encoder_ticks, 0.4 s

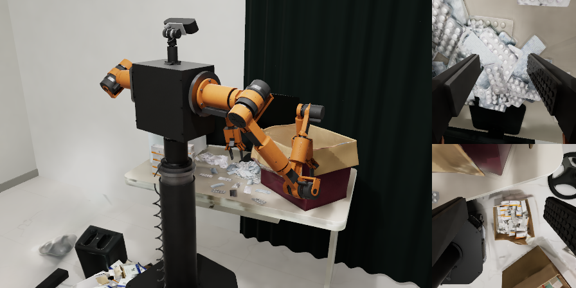R joints 122 -66 -83 -117 30 134 9, 374 -404 215, 25 1 -97, -1 -100 -1, 73. L joints -124 -97 148 -78 -15 92 101, 557 96 113, 23 -5 -97, -33 94 -13, 49. Camera -1033 -1088 918, 72 61 -34, 64 -76 0
3438,1297,1100,720,2393,3577,2147,73,641,944,3734,1163,1880,3093,3198,49

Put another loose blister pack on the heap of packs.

3438,1297,1100,720,2393,3577,2147,73,644,948,3744,1143,1876,3106,3204,51
